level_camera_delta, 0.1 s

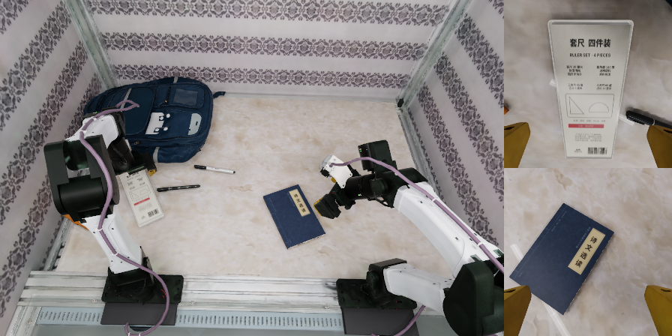R 225 733 421, -49 80 34, 59 1 81, 93. L -337 801 497, 0 100 -2, 88 1 47, 93. Camera 870, 2 83 56, 100 -3 0

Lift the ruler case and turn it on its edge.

R500500500 L498542510505498501500
